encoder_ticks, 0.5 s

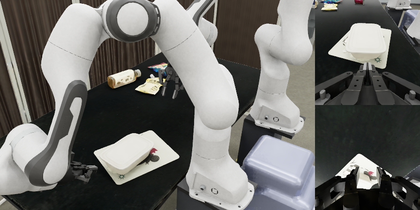R joints 60 -9 -21 -157 57 153 11, 308 54 149, -7 49 -87, -93 -35 -13, 34. L joints 34 34 26 -117 -35 87 127, 278 503 78, -4 -85 -52, -100 3 3, 1. Camera -356 947 781, 54 -66 -53, -78 -63 0
2733,1942,1806,262,2692,3793,2171,34,2429,2439,2341,720,1653,3044,3494,1

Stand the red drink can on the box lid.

2415,1840,1900,234,2265,3611,2937,75,2431,2449,2344,731,1636,3027,3510,0
